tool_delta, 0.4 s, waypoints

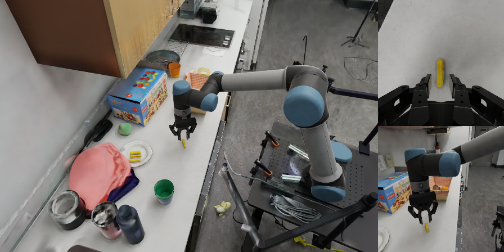R -27 941 800, 2 99 -11, -97 0 -23, 30. Camera 1188, 0 73 68, 100 0 0

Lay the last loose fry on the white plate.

R501500531500500500500
